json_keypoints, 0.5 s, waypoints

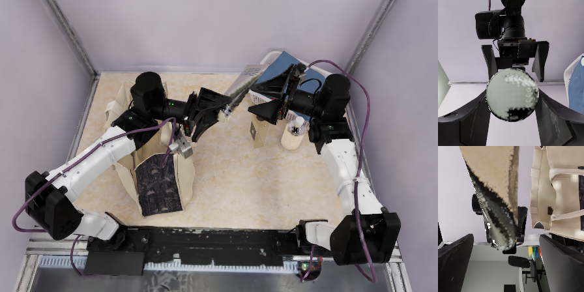R 295 -118 401, 40 92 0, 3 -1 -100, 83. L 257 -43 406, -20 -98 -1, 2 0 -100, 49. Camera -159 -41 965, 48 2 -88, 2 -100 -1
{"right": {"points": [247.3, -228.3, 401.0, 294.0, -117.8, 452.8, 296.8, -118.9, 349.6]}, "left": {"points": [281.0, 74.9, 406.7, 257.8, -42.6, 371.7, 256.6, -42.8, 440.4]}}

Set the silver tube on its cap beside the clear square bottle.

{"right": {"points": [254.7, -191.7, 463.0, 310.0, -73.5, 466.3, 292.0, -107.2, 370.6]}, "left": {"points": [281.0, 74.9, 406.7, 257.4, -42.7, 393.4, 257.0, -42.7, 418.7]}}
